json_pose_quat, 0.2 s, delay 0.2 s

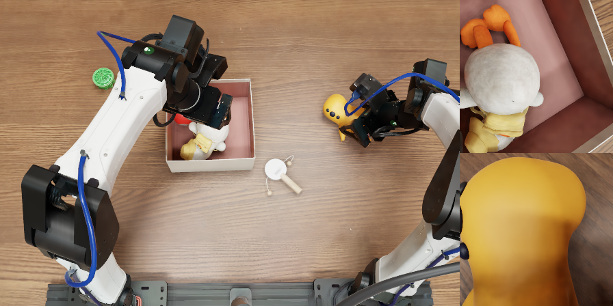R 392 -273 40, 29 43 -85, 74 -66 -9, 86. L 354 63 156, 8 -35 -93, -42 -86 29, 84. Camera 29 33 895, 31 -1 -95, -1 -100 1
{"right": {"position": [0.392, -0.273, 0.040], "rotation": [0.146, -0.884, -0.383, -0.226], "gripper": 0.086}, "left": {"position": [0.354, 0.063, 0.156], "rotation": [0.168, 0.961, -0.205, 0.076], "gripper": 0.084}}

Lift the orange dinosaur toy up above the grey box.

{"right": {"position": [0.384, -0.273, 0.030], "rotation": [0.147, -0.893, -0.371, -0.209], "gripper": 0.071}, "left": {"position": [0.333, 0.057, 0.224], "rotation": [0.321, 0.941, -0.073, 0.081]}}
